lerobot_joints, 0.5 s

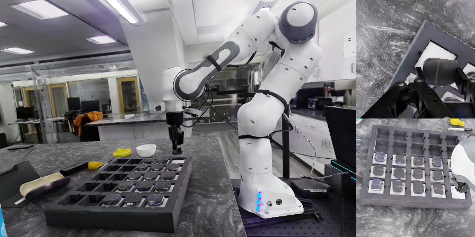R joints -6 -39 -11 -165 -9 128 -35, 307 -90 105, 2 -1 -100, -42 91 -2, 45. Camera 197 733 349, 11 -99 -13, -99 -10 -8
{"j1.pos": -5.6, "j2.pos": -38.7, "j3.pos": -11.4, "j4.pos": -164.9, "j5.pos": -9.3, "j6.pos": 127.7, "j7.pos": -35.0, "grip.pos": 50}

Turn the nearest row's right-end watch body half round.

{"j1.pos": -20.2, "j2.pos": -37.1, "j3.pos": 4.8, "j4.pos": -164.5, "j5.pos": 2.7, "j6.pos": 127.8, "j7.pos": 32.0, "grip.pos": 37}
